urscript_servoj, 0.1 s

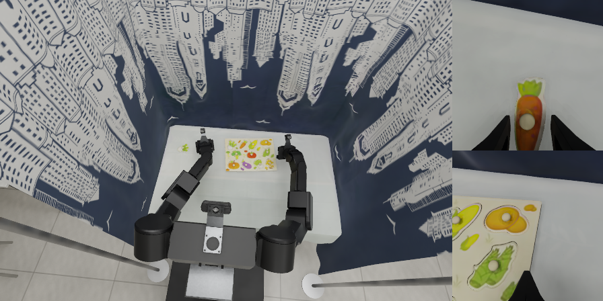R joints -32 25 9 -63 -38 20 51, 599 -298 70, 66 34 -67, 30 -94 -18, 0. L joints 38 -2 -34 56 23 42 -44, 627 139 21, 68 18 -72, 25 -97 0, 33. Camera -126 -38 1294, 49 3 -87, 8 -100 1
servoj([-0.5590, 0.4355, 0.1615, -1.1045, -0.6680, 0.3499, 0.8885]) # right
rq_move(255) # right
servoj([0.6691, -0.0344, -0.6009, 0.9766, 0.4076, 0.7299, -0.7602]) # left
rq_move(171) # left

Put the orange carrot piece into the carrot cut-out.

servoj([0.6776, -0.0381, -0.6033, 0.9855, 0.4035, 0.7344, -0.7619]) # left
rq_move(172) # left
